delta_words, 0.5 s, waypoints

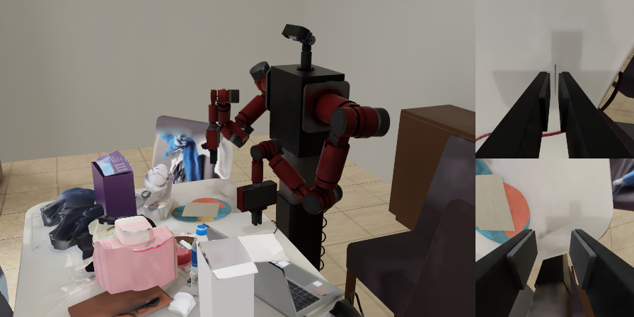R -104 707 1923, 0 100 -9, 5 9 99, 34. L 72 836 1600, 0 100 0, 87 0 49, 8. Camera 856, 0 34 94, 100 0 0

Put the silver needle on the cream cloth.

R right 0 tipaway 0 close 1 L right 1 down 8 away 1 tipaway 0 close 1
